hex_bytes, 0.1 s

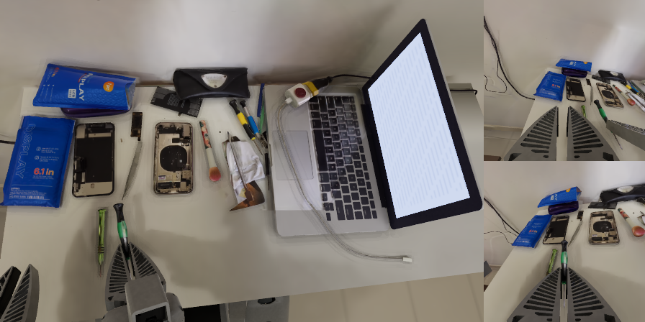R -114 563 32, -36 65 67, 93 24 27, 8. L -243 513 -5, -1 46 89, 98 -17 10, 17. Camera 609, 13 93 33, 99 -13 0

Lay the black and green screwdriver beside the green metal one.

7DF8228367D0805802FFF800800800800800800DA0
